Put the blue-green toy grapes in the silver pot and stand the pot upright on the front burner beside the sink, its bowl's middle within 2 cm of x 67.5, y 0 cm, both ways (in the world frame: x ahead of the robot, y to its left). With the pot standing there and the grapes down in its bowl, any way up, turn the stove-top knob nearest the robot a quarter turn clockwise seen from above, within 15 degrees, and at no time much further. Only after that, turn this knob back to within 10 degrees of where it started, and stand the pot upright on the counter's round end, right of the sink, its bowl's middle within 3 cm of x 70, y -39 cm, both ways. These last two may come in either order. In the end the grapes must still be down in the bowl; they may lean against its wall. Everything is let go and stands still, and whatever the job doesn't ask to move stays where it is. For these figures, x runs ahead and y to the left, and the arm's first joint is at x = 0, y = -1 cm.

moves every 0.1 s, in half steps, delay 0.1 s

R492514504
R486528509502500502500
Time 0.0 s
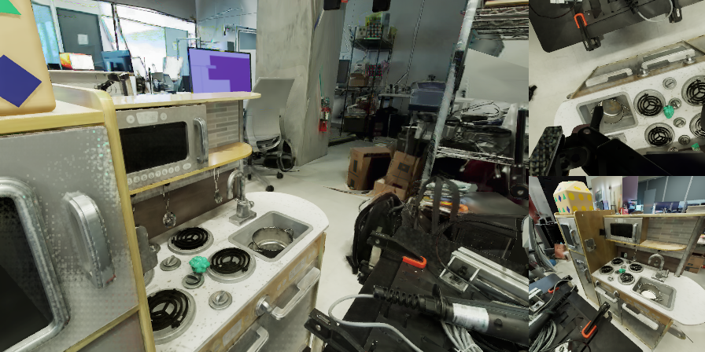C521 R527483342508599510417512446083e620405267

R467560521504502504500
R451588530506502506500
R438616539508504506500
R430630545508504504495
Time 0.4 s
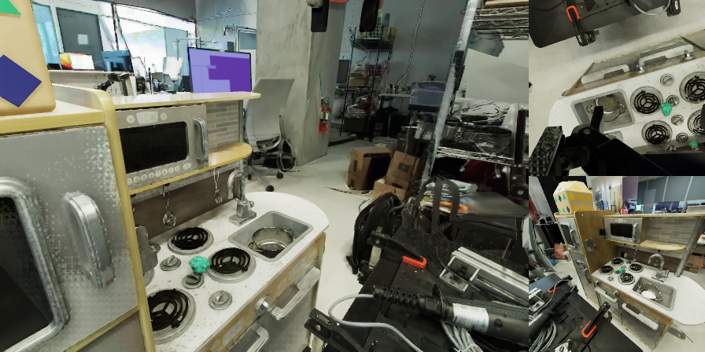C521 R522493345505599511417510446083e615404271

R428636551510506504494
R426638555510506504495
R426636557510506506500
R424636555510506506500
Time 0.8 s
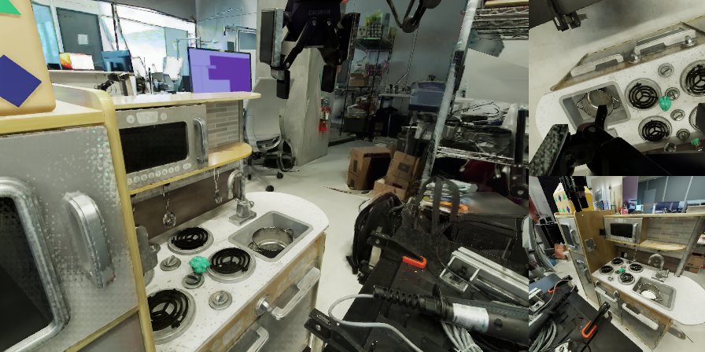C521 R512513351503599515416510447077e604403281

R422636555510504506495
R420636553508504508495
R414634556508504508495
R412634558508506508500
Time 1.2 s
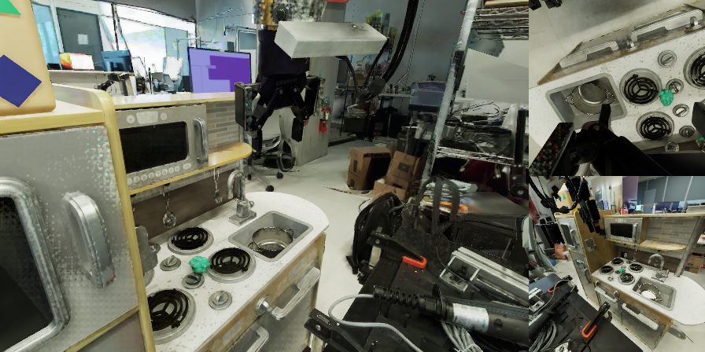C521 R504530356501598520415511449072e591405293

R410636558508506508500
R408638560506506510500
R408640560506506510495
R406642560508506510495
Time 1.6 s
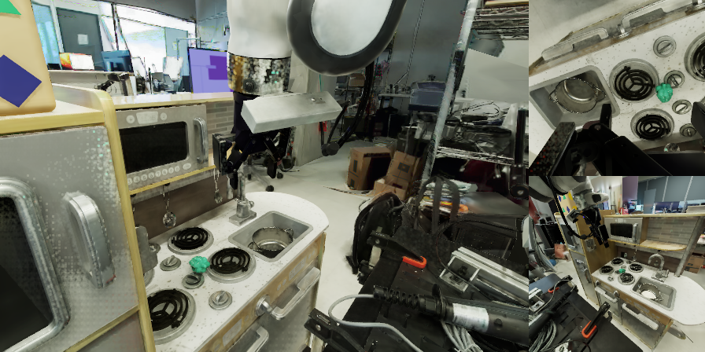C521 R493552363497597523413509451070e575415310

R406642560510504508495
R404642560510504508500
R405640562510504508500
R403638566510504510500
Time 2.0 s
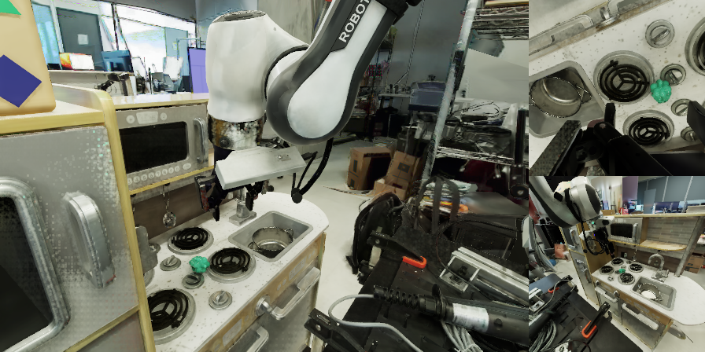C521 R484570369495597526412508453065e562427319

R405632568510502508500
R407626570510502508500
R415608566508500506495
R421592563508500506495
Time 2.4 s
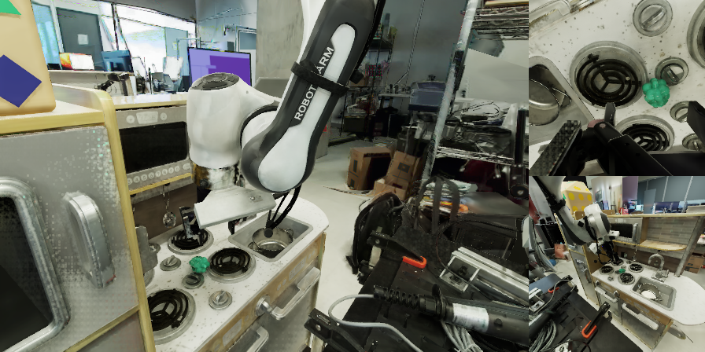C521 R473590377494596528411507454063e550446325

R434568553506500506500
R446550546506500504500
R461528534
R475514525
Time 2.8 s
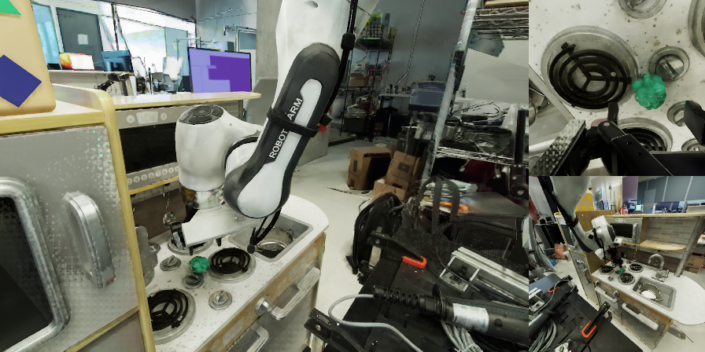C521 R467599381492595529411506455060e546457328

R483504519
R489500514
R493498512
R495498512
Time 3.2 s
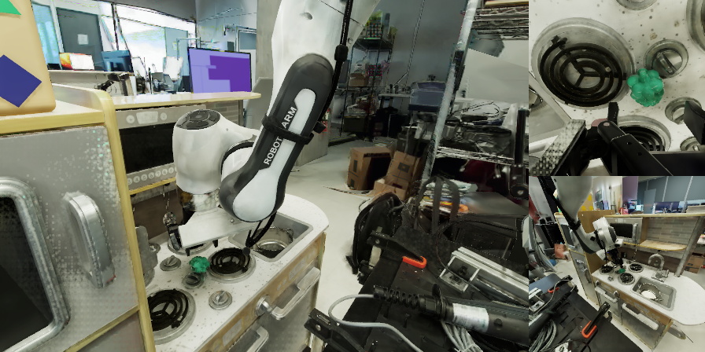C521 R465600383491595530411506455060e545459328

R496500510
R498502508
hold
hold
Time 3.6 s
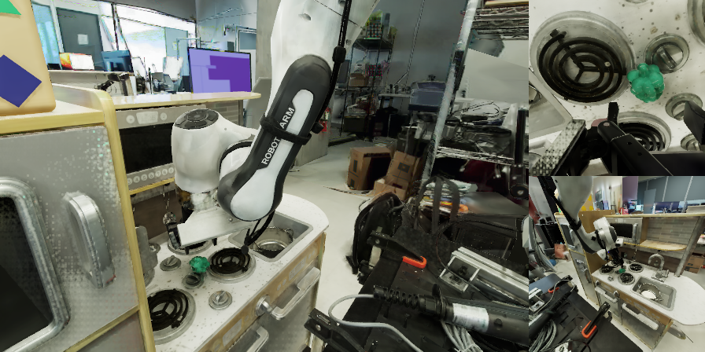C521 R464600384491595531411506455060e545460328

hold
hold
hold
hold
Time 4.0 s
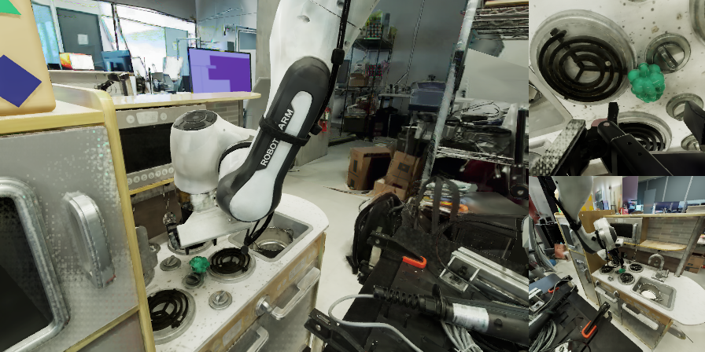C521 R464600384491595531411507455060e544460328

hold
hold
R500512502496504500500
R498528504490506500500
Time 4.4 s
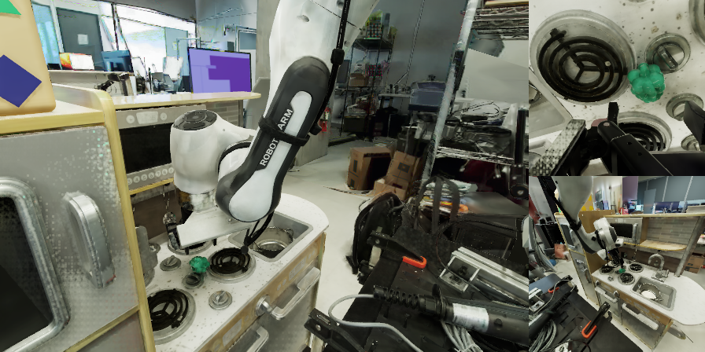C521 R464600384492595531411507455060e544461328

R492552510484512501500
R487572515478514501500
R483576519476516501500
R481574521476516503500
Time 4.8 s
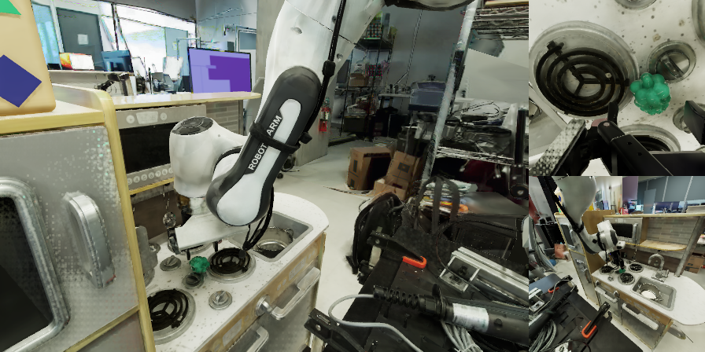C521 R465607385496597524408506460060e545467331

R481558521482512503500
R481542517486510505500
R483524513492506504500
R484510507494504504500
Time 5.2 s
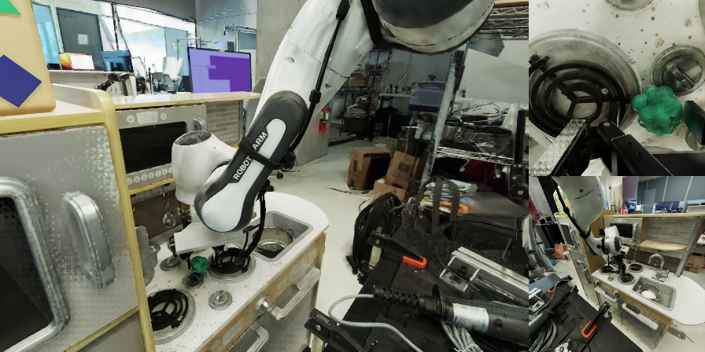C521 R464615387497598518407504464060e546476335

R486502505496502504500
R490498504
R492498504496502502460
R494498504496502502460
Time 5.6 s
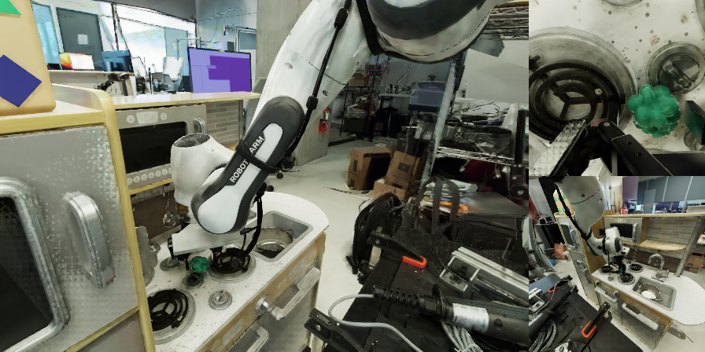C521 R463615387497599517406503465057e546478335

R496500502496502502460
R498502502498502502460
R500504500500500502460
R500504500500500500460
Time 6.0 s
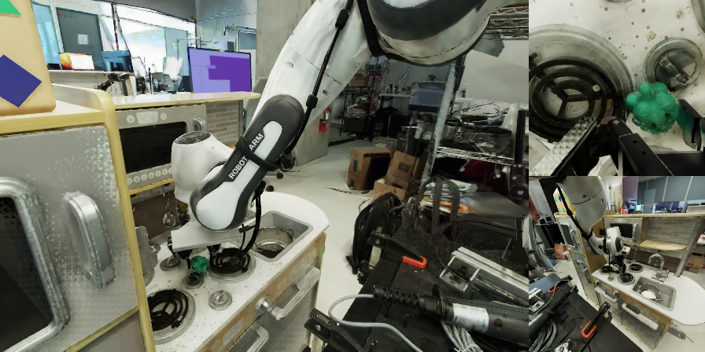C521 R462615388496599515406501466047e547479336

R504482496500500500460
R508460492
R526432499500488500490
R544406504500476498490
R567414519498462496490
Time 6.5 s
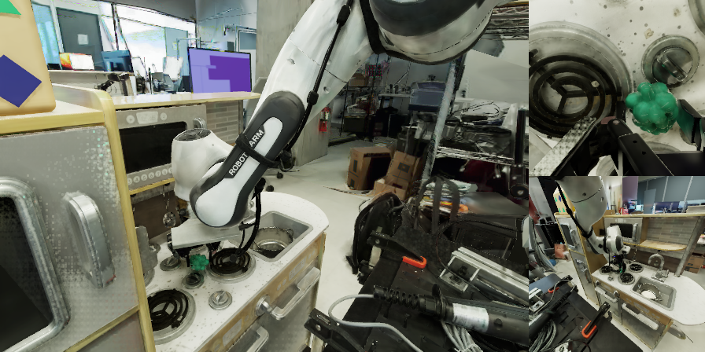C521 R462612388495599515407501464047e548477337

R581432531498452496490
R590456536498446496490
R592472538498444498490
R584478536498442500490
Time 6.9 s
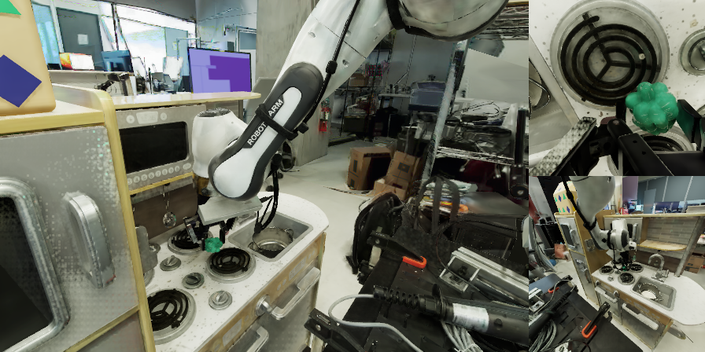C521 R471605395494599511417502444047e555469343

R578478537500440502490
R574476535500440502490
R572476535502440502490
R570476535502440502490
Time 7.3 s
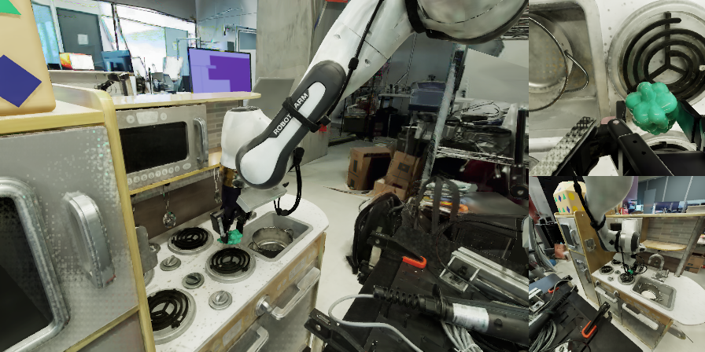C521 R484604404492599506439500421047e567467351

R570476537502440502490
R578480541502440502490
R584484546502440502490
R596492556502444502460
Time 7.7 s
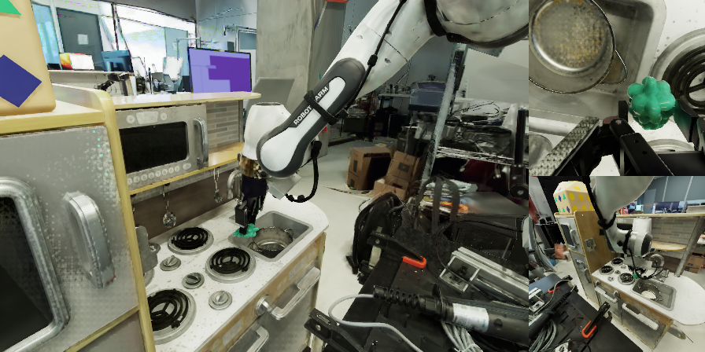C521 R493602412488599504461499408039e576467356

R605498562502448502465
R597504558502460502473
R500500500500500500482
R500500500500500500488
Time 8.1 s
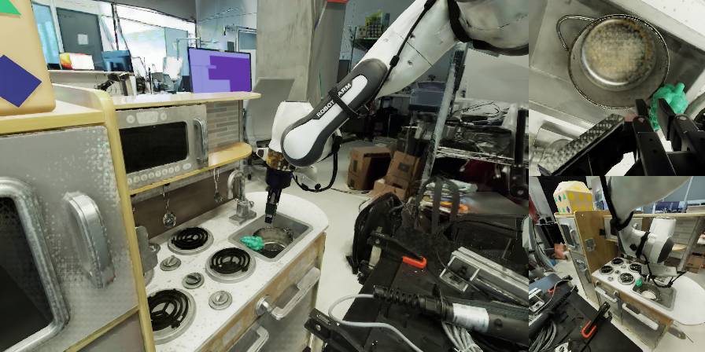C521 R508602423486599501481498402008e588468360

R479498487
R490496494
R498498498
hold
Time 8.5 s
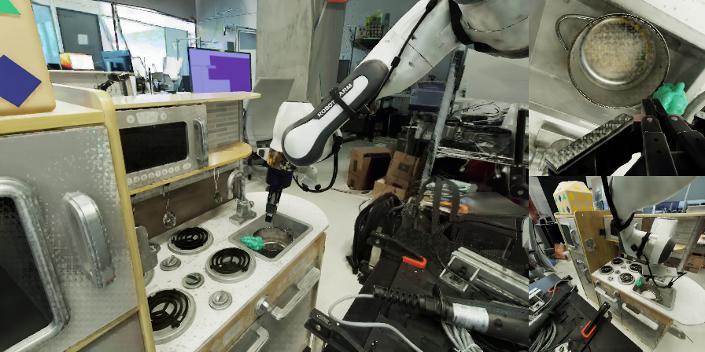C521 R507602422485599500481497402000e588469361

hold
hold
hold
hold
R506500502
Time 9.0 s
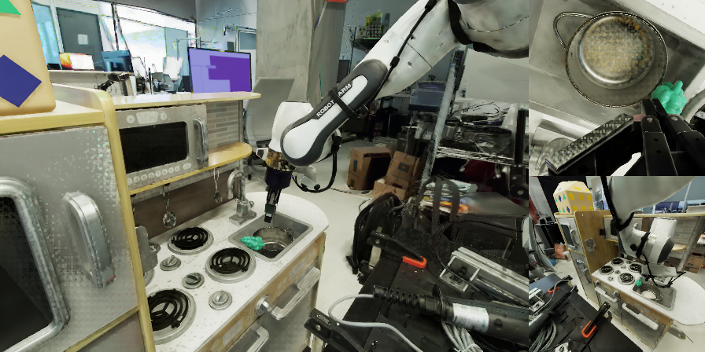C521 R506602421485599500481497402000e588469360

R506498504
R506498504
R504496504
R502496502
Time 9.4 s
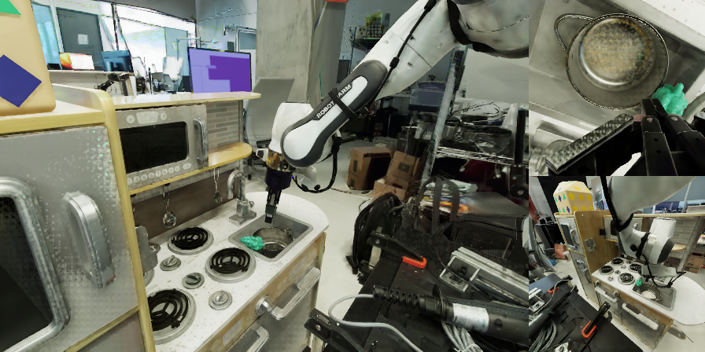C521 R507602421486599501481498402000e588469360

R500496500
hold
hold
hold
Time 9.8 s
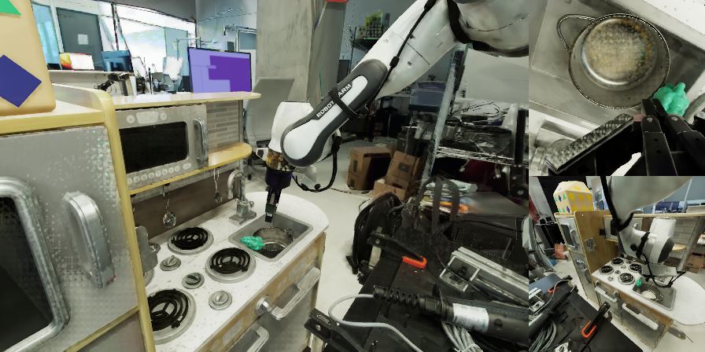C521 R507602422486599501481498402000e588468360

hold
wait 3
R496500492498506502517
R491498486496512504517
R483498477492522506540
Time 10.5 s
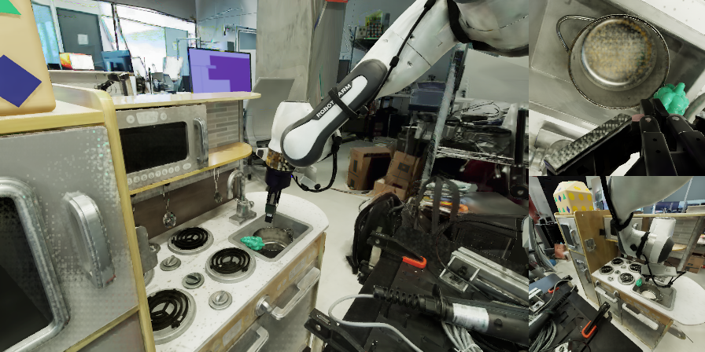C521 R507602421486599501479498402010e587468360

R475498467490530508533
R466500463489534512537
R462500460487538515530
R466500463487534513524
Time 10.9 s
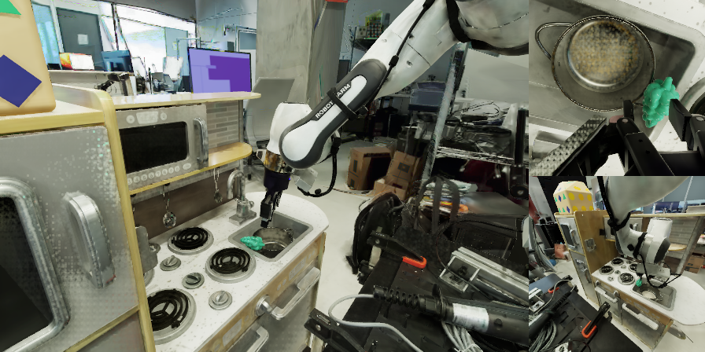C521 R504603417484599499465493407042e587468360

R473500469489530512516
R477498477490524510508
R481498483492520508500
R486498491494512508500
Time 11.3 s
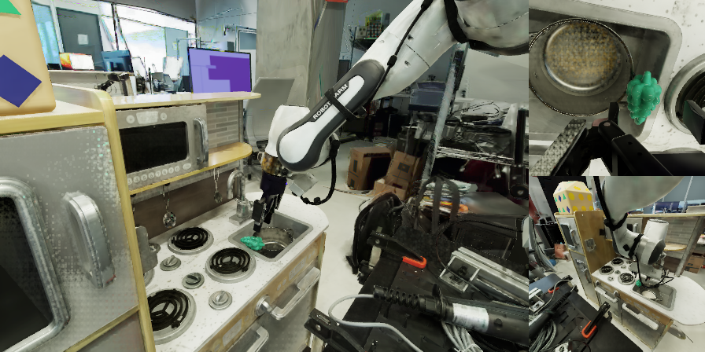C521 R501603413481598497454488412059e586468360

R488496495496508506500
R490496496498506506500
R490496496498504506500
R490496496498504506500
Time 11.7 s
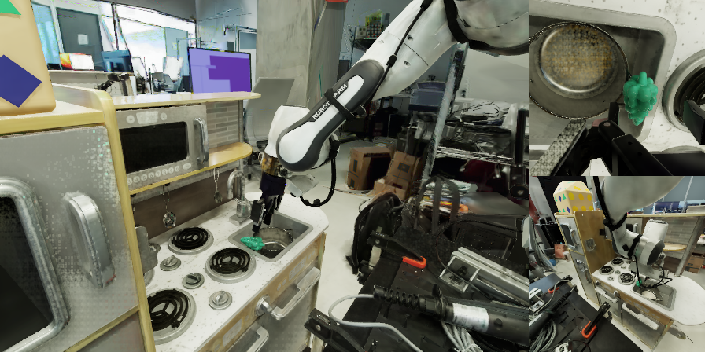C521 R501603413480598496452487413059e586468360

R492496498
R496496498
hold
hold
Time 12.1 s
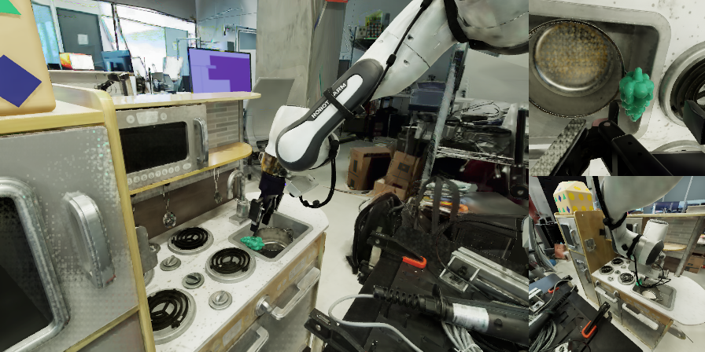C521 R500603412478598496450485415059e586467360

hold
hold
hold
R498518502
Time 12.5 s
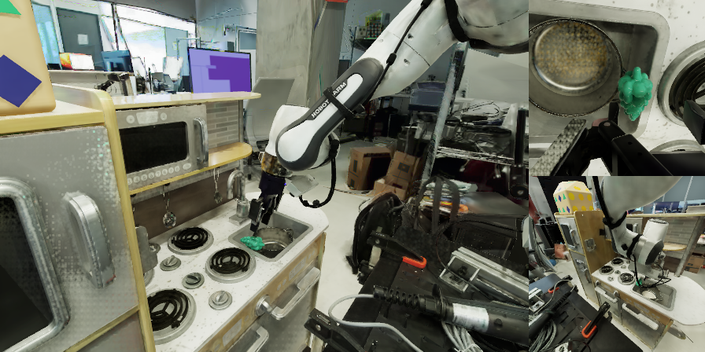C521 R500603412478597496450485414059e586467360

R494532502
R488556503
R480576505
R476584509
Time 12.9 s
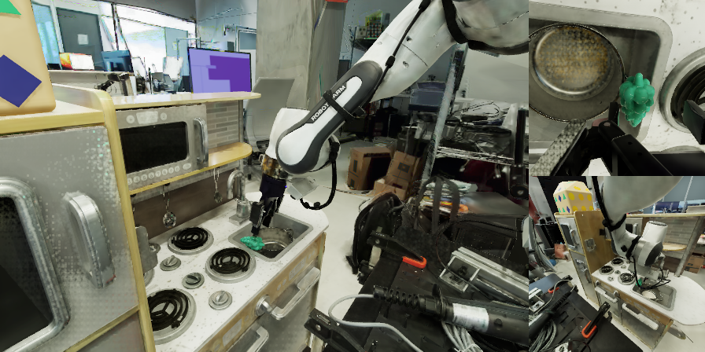C521 R501605412479598496451486414059e585469360

R473586513
R475572515
R479558517
R483540519
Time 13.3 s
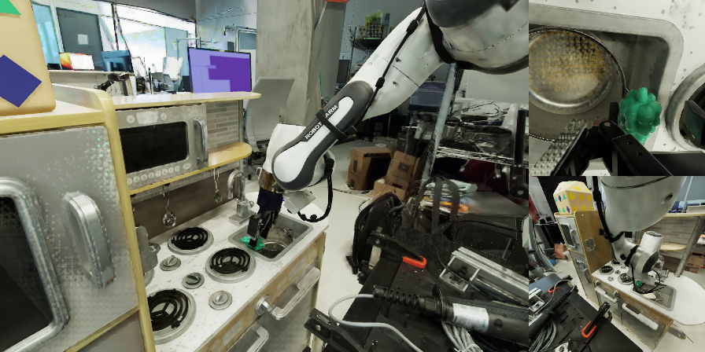C521 R499615411479598495451485414059e582476360

R485526517
R487520517
R489516512
R488516510500502502460
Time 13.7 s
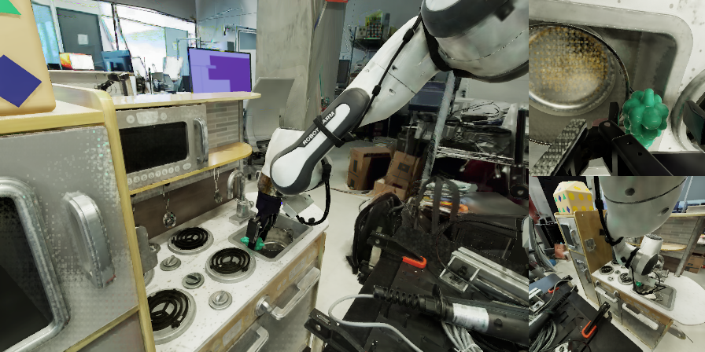C521 R498617412479598496451486414059e581479360

R490518508500502502460
R492516506500502502460
R494514504500500500460
R494508500500500500460
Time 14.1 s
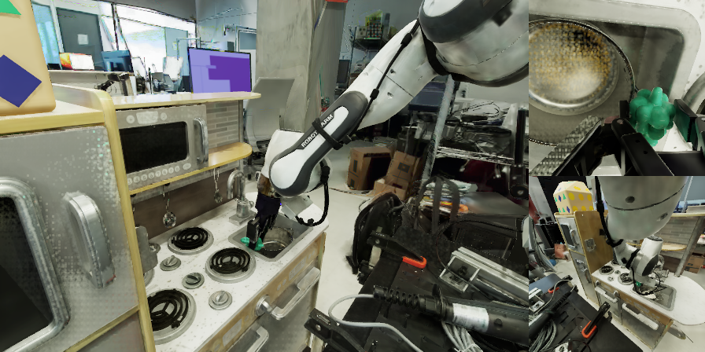C521 R497618413478598496451486414041e581481360

R496504498498500500460
R502486494498500500460
R506468490
R513430487498498500490
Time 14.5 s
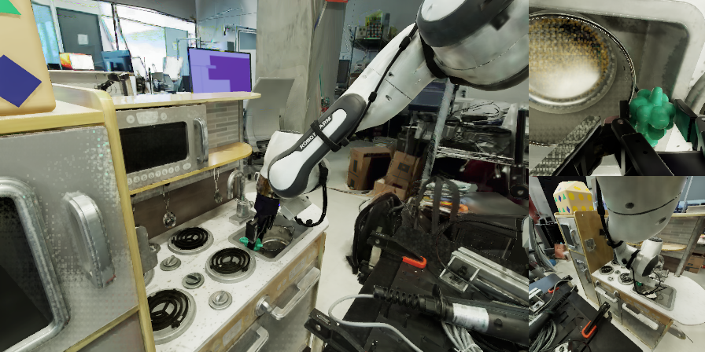C521 R497619414478597497450486414041e581481360

R521396485500496498490
R540388496504482496490
R562396505508470492490
R579424515509460488490
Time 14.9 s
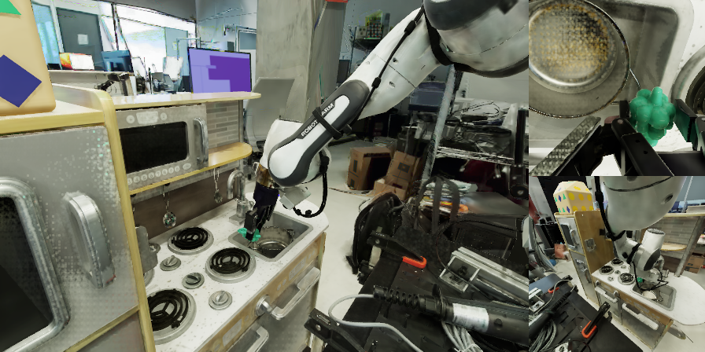C521 R497608416477597499456488411041e583475360

R585448518509456486490
R583466521509456486490
R577476521509456488490
R573482523507462488490
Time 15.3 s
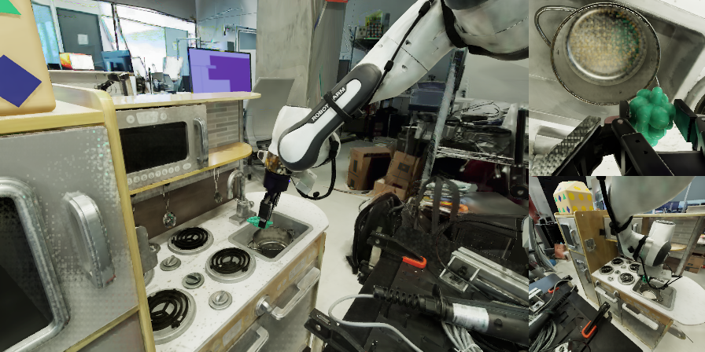C521 R506604422481598500474496403041e587470360

R571486525508468490490
R561488523504478492490
R551490520504486492490
R536488510502492494490
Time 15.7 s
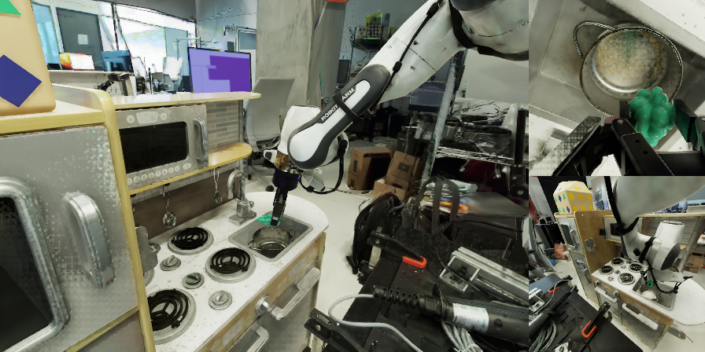C521 R512604426484599501486499401041e590470361

R524488503500494494490
R518488499500496494490
R516488499500498494490
R514488499
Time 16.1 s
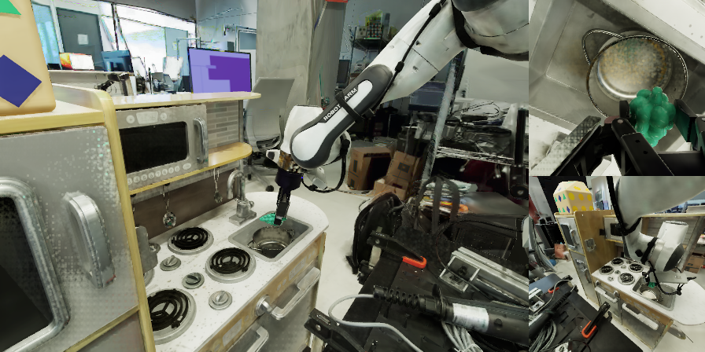C521 R514604427484599501487499401041e591470361

R514488499
R514488499
R512488499
R510490498
